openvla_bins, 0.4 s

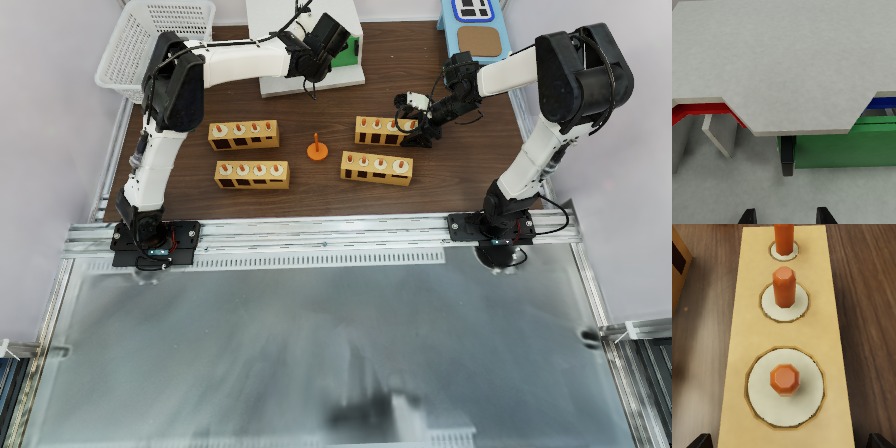R 185 -249 881, -70 24 68, 8 -91 40, 78. L -77 -442 856, -17 -57 80, 98 -16 9, 29. Camera 746, 0 -39 -92

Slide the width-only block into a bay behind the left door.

128 128 128 128 128 129 107 128 128 128 128 128 128 87
